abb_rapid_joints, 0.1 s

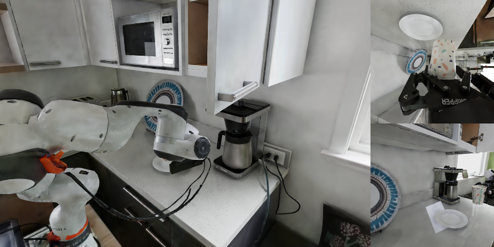R joints 46 -40 -72 -141 35 117 -113, 443 -16 207, 27 89 -38, -96 29 -1, 81. Camera -80 -705 643, 64 68 -36, 72 -69 -2
MoveAbsJ [45.6,-40.3,-71.5,-141.5,34.6,117.1,-112.7], vmax, fine, tool0;
g_MoveTo 80.7;

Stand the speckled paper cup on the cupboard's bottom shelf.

MoveAbsJ [44.7,-40.6,-70.8,-142.3,34.3,116.2,-112.1], vmax, fine, tool0;
g_MoveTo 80.6;
